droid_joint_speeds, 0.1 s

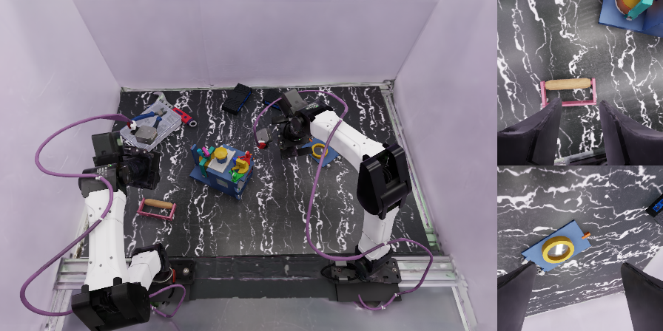R joints 30 109 92 -52 3 -75, 402 -124 131, 34 12 -93, 91 23 36, 85. L joints 13 55 59 -58 17 21, 228 315 205, 62 -17 -77, -26 -97 0, 36. Camera -178 29 962, 50 1 -87, -1 -100 -1

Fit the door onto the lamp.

[-0.15, 0.16, -0.02, -0.12, 0.20, -0.63, 0.00, 0.00, 0.00, 0.00, 0.00, 0.00, 0.00, 0.58]
